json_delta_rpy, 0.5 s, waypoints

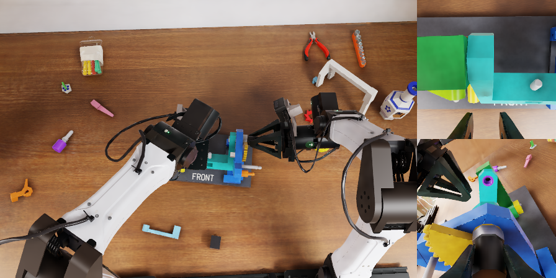R 328 -94 128, 4 99 -16, 84 -12 -53, 22. L 300 68 125, 28 -4 -96, -14 -99 0, 22. Camera 33 35 906, 36 -2 -93, -4 -100 1

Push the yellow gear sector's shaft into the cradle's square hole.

{"right": {"position": {"x": -5.2, "y": 11.4, "z": 4.4}, "rotation": {"roll": 1.0, "pitch": -0.1, "yaw": 2.0}, "grip": 0.08}, "left": {"position": {"x": 1.1, "y": 0.4, "z": 8.7}, "rotation": {"roll": 0.0, "pitch": -1.4, "yaw": 0.5}}}
